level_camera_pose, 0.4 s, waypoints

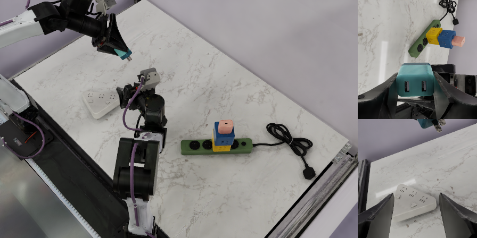R -163 970 781, -51 -6 86, 82 25 51, 59. L -181 886 870, 82 56 12, 56 -75 -36, 42. Camera 1175, 0 83 56, 100 0 0
R459742445449494586582525551059 L455722467582556512556425464042

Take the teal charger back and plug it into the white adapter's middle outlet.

R445762446494512599591542501086 L434750473534588532594469486000
